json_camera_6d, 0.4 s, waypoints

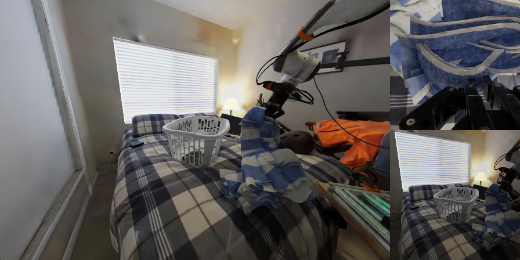R 364 -45 654, -53 85 7, -51 -38 77, 10. Camera 415, 0 -97 -24
{"arm": {"position": [0.364, -0.045, 0.654], "rotation": [-0.682, -0.369, -0.632, -0.509, -0.381, 0.772], "gripper": 0.010}}

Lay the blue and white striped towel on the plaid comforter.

{"arm": {"position": [0.397, 0.061, 0.732], "rotation": [-0.692, -0.357, -0.628, -0.508, -0.377, 0.775], "gripper": 0.000}}
